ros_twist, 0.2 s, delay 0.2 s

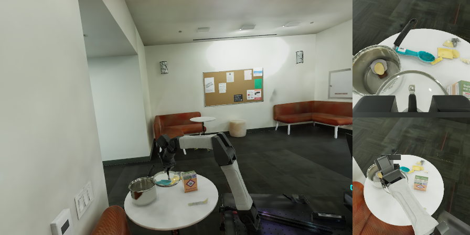R 432 -234 196, 45 -56 -69, -80 -59 -4, 11. Camera 138 696 646, 21 -97 -14, -98 -20 -9

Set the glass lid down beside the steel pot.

twist: {linear: {x: -0.026, y: 0.115, z: -0.083}, angular: {x: 0.04, y: 0.11, z: 0.08}}
gripper: {position: 0.000}
